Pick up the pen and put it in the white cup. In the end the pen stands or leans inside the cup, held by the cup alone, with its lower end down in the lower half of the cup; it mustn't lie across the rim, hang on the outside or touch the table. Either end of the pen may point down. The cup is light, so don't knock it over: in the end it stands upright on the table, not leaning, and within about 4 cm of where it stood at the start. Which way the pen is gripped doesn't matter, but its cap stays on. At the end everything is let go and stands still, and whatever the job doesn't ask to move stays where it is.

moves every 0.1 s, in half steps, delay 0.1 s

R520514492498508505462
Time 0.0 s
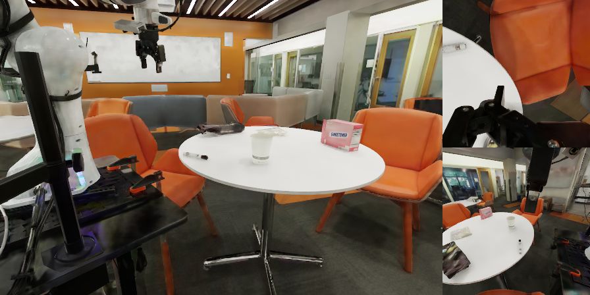C518 R429499492492597524421479557089e376412373

R540528482496516509462
R561544475492526515464
R575554470489534519474
R567550477491532518484
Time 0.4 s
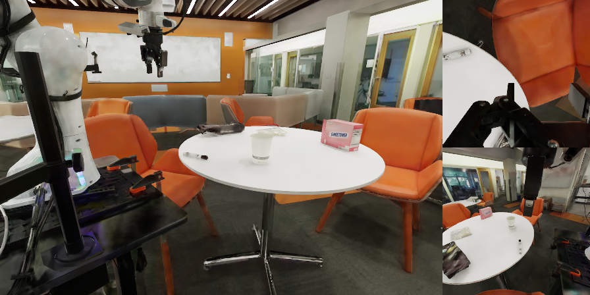C518 R435504488489597521427477565057e378411376

R564552480490534521494
R563552483490538521500
R554538490493532517500
R556540491492534520500
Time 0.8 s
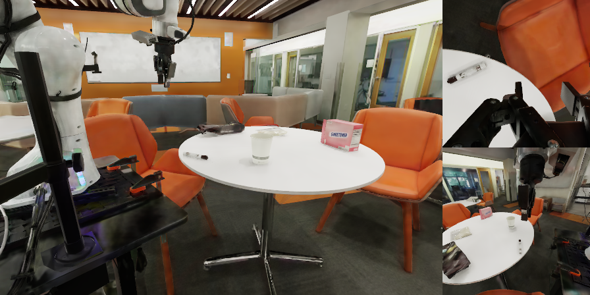C518 R444513483483597518441475577051e383409382

R561544491491538522500
R550532497493530517500
R555538497490534521500
R558544495489538522500
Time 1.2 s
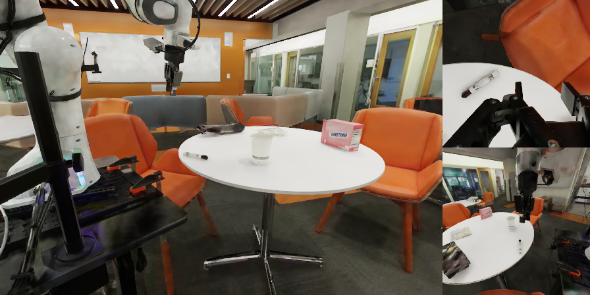C518 R450520480477596517456474586051e389408389

R565554491489544526500
R569562489487546527500
R571566488486548530500
R570568491486548530500
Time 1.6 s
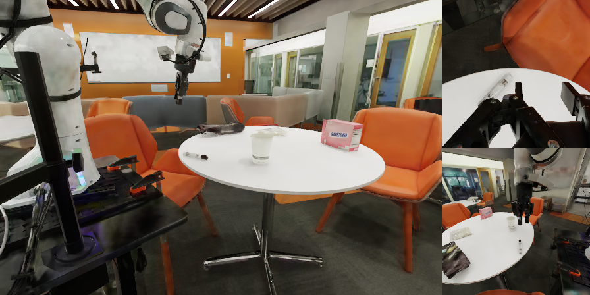C518 R458529476470594517478476594051e398408397

R568570492486548530500
R565570491486548530500
R563572492486546530500
R562574493486546530500
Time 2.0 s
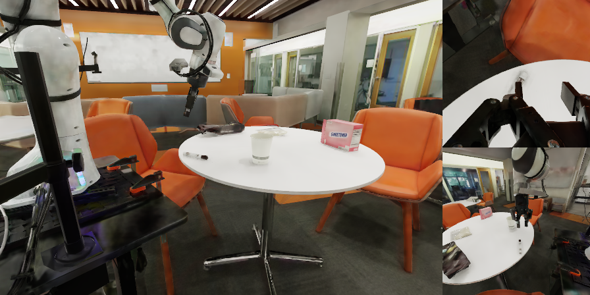C518 R467541473463591519504481598051e410410406

R546552499490534523500
R544554498490532525500
R542556499489534526500
R538546500491530522500
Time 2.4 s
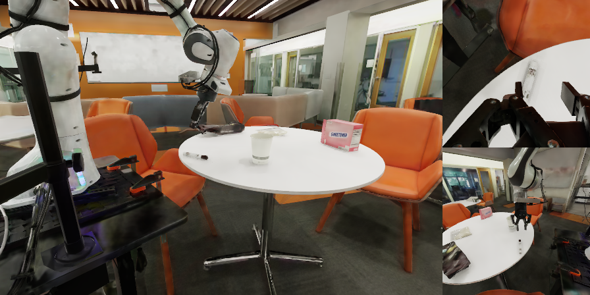C518 R473551471457588521522487597051e420414414

R538556499491530522500
R534558500491530522500
R530556502493528522500
R527546504494524519500
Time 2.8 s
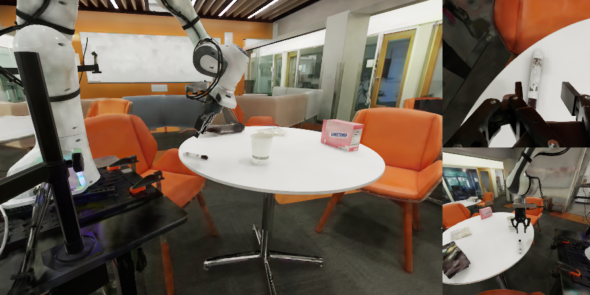C518 R477561469453585524536494593051e429419419

R520538508497518515500
R514530511497514513500
R511522512498512510500
R510518511500510509500
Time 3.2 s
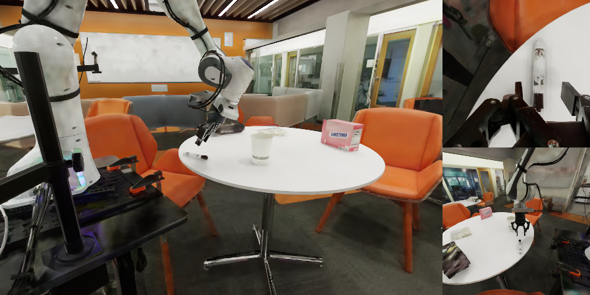C518 R478567469451584525542498591051e434423422

R510514511499508507500
R512514510499508507500
R512514510499508507500
R512514510501508506500
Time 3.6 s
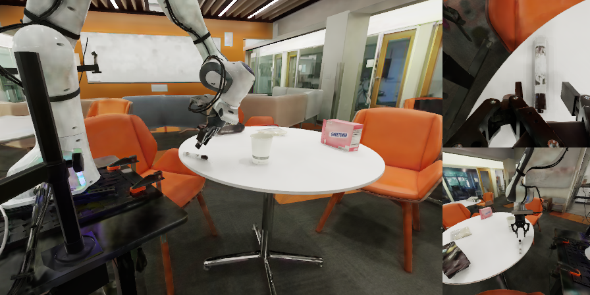C518 R478570469450583525543499590051e436425424

R512510510501508506500
R511506508500508504500
R512500510502506504500
R510496511502506504500
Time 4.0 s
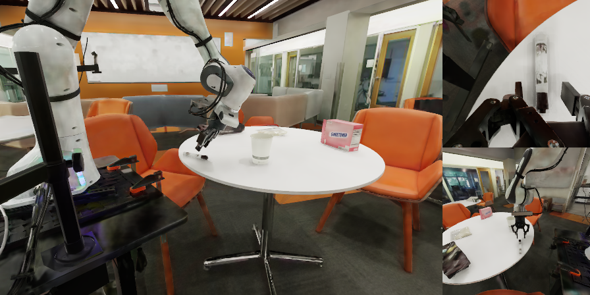C518 R478572469449583525544500590051e437426424

R510496511502506504500
R510496511
R508496507
R503496505
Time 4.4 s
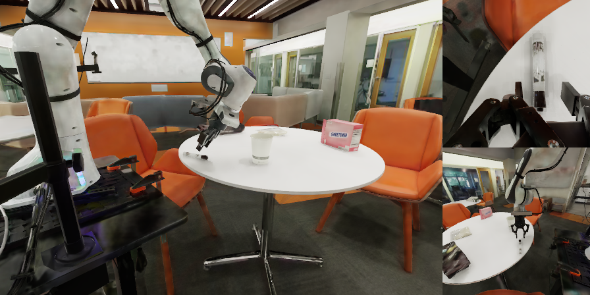C518 R479572469450582527546500589051e438427424

R500496504
R497498504
hold
hold
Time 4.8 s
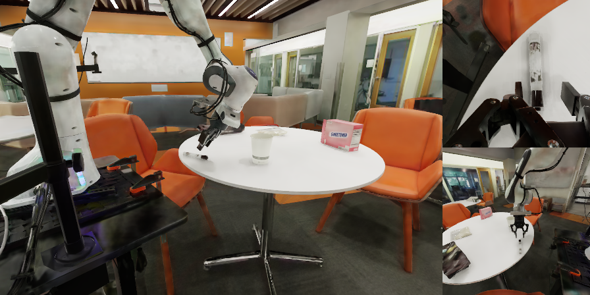C518 R480572470449582527547500588051e439427424

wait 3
R493510504
R486522507
R482532509
R484538508
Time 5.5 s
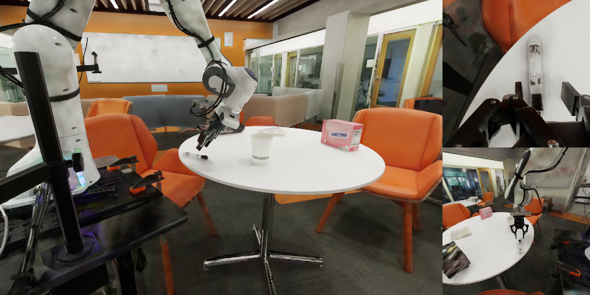C518 R478573471448581527547501588051e439428425

R489540505500500496500
R495534503499500494500
R498530501501500493500
R500528500501498493500
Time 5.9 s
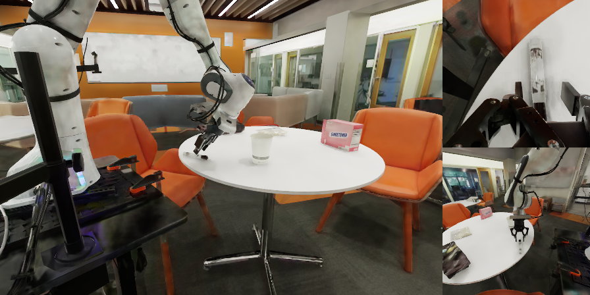C518 R475577472447580528548502588051e441430427

R500526500501498493500
R500528500501496493500
R502526499501496493500
R504520498503496492500
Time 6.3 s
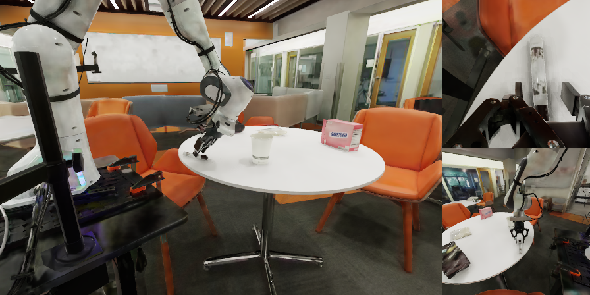C518 R474580473447580527549503587051e441431428

R506516499503496492500
R508512498503496492500
R508510498503496492500
R508510498503496492500
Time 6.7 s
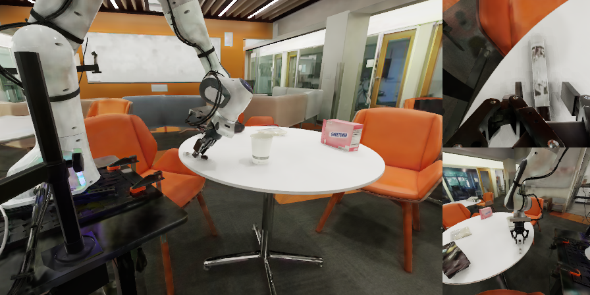C518 R474581473447580528549502587051e442432428

R508510498503496492500
R504508498501496493500
R499506498
R496502497
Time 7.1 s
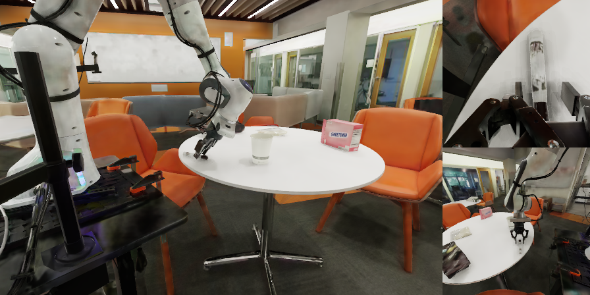C518 R476582473449581528548500588051e442432428

R495500498
R494498496
R495498496
R495498496
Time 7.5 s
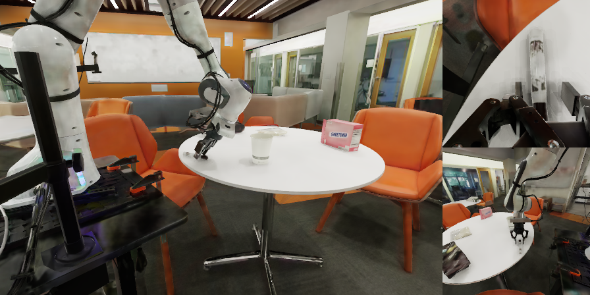C518 R475582473449582527547500588051e442432429

R498496496
R499496498
R501494497
R501494497
R502494499
R500494500
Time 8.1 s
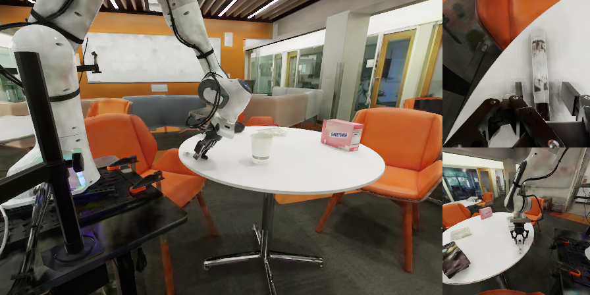C518 R475582472450582527547500588051e442432429

R498494501
R497496499
hold
hold
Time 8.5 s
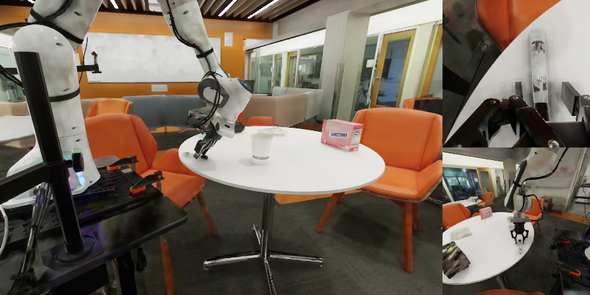C518 R475582473450582527547500588051e441432428

hold
hold
hold
R500500500500500500460
R500500500500500500460
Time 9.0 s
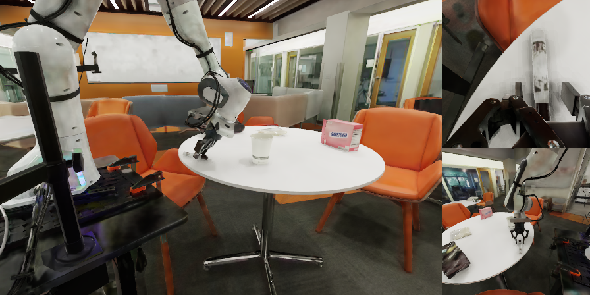C518 R475582472450582527547500588049e441431428

R500500500500500500460
R500500500500500500462
R500500500500500500472
R500500500500500500481
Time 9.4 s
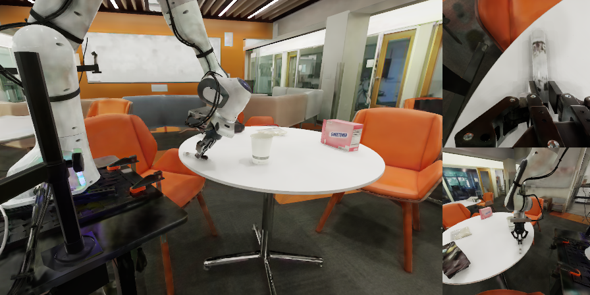C518 R475582472450582527547500588017e441431428

R503470501500500500484
R504442500500500500484
R519400497494500488484
R529366490484500474490
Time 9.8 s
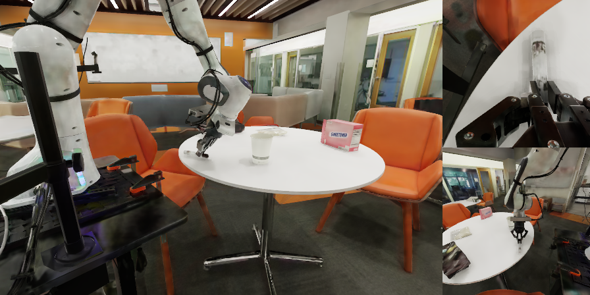C518 R477577473452583528547498588017e437428426

R542356485476500463490
R552356482473502456490
R561376480471504452490
R570394475471504452490
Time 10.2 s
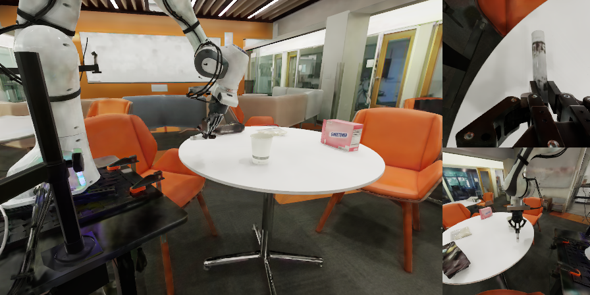C518 R486556472469593518546498589017e426418419

R580414472472504449490
R589428472472504449490
R591440476473504451490
R590448478474504455490
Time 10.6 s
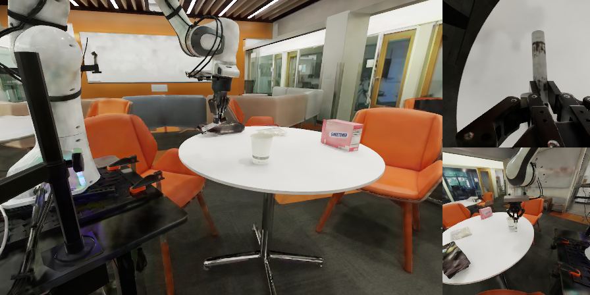C518 R499543468494600504546499589017e417413413

R573462485481504463490
R577464487482504464490
R586464487481502463490
R581468492483502466490
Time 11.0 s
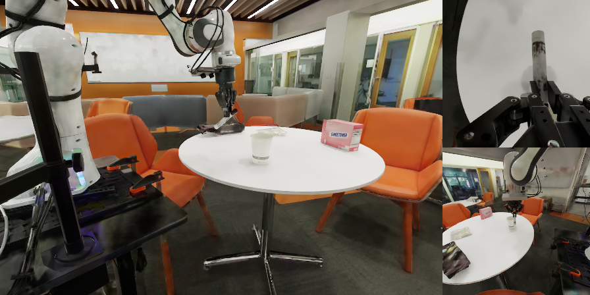C518 R509538465513599495546499589017e416412412

R591468494482502464490
R600468493480502461490
R598474494481502463490
R606482497482502464490
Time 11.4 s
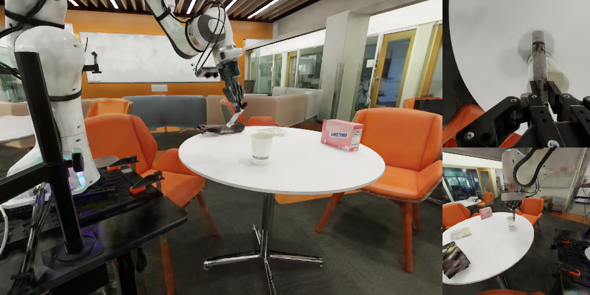C518 R519532461529595486546499589017e416412412

R607488499483502466490
R608492500483502466490
R595496505485500472490
R585500508487500475490
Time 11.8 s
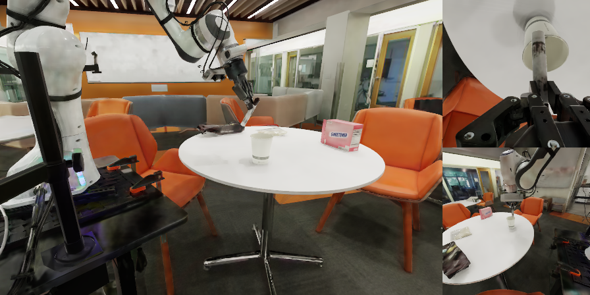C518 R531530459542589480547498588017e418414415

R575502511489500479490
R568502510491500482490
R562502511492500484490
R557502511493500486490
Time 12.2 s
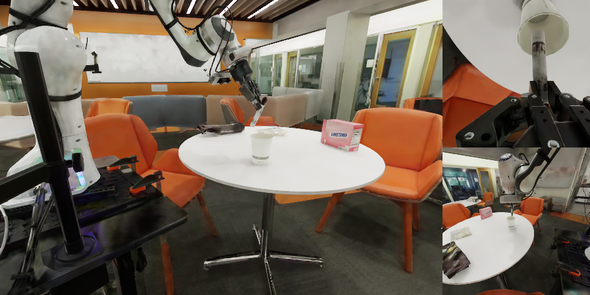C518 R537530458547585476547499588017e421415418

R554502513493498486490
R551502512493498486490
R549502513494498488490
R548502514494498488490
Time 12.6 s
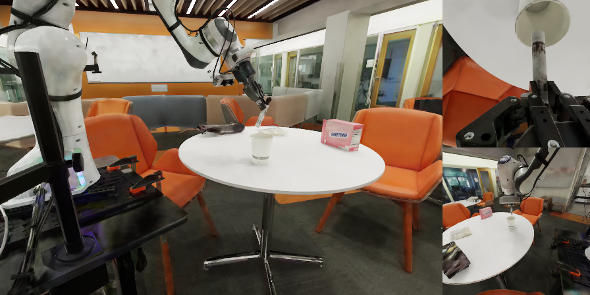C518 R540530457550583475547499588017e422416420

R541502515495498489490
R535502516495498491490
R531502516497498490490
R530502514498498492490
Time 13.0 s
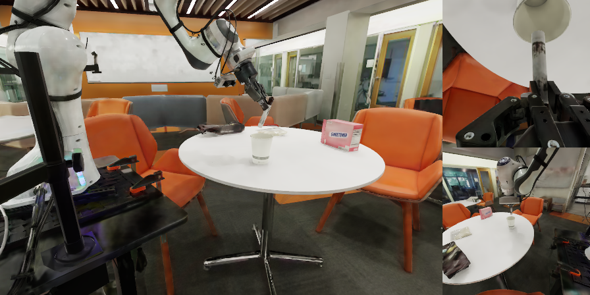C518 R542530457551582474547499588017e423417421

R528502515496498493490
R528502515496498493490
R524502512497498495490
R518504509
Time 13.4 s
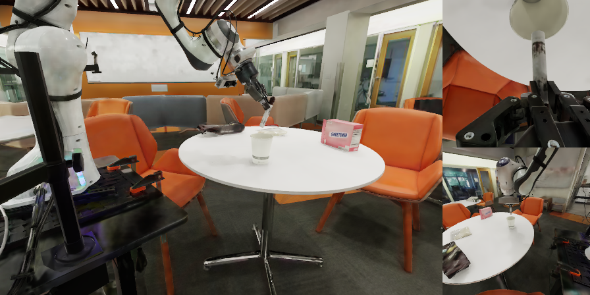C518 R544530458553581474546499589017e424418422

R510502506
R505500502
hold
R496496497
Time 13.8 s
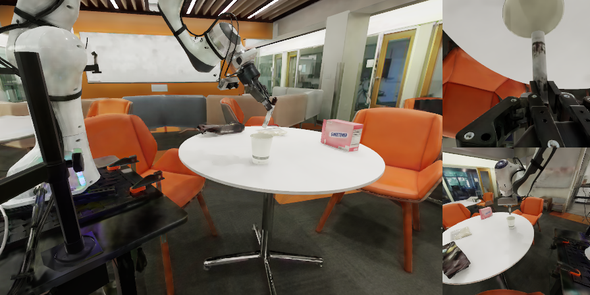C518 R546531459554580473546499589017e425419423

R496498497
R496498497
R496498497
R496498497
R496498497
R496498497
R496498497
R496498497
R496498497
R496498497
R495500498
R495500498
R495502498
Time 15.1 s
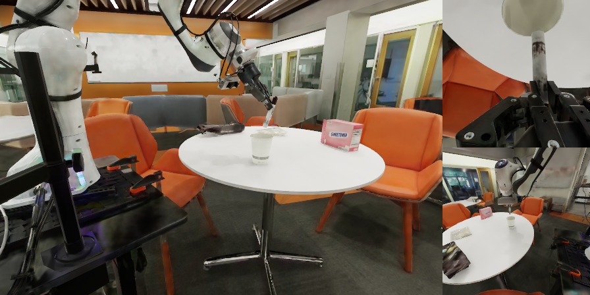C518 R546530459554580473546498589017e425419423

R495502498
R495502498
R496502500
hold
hold
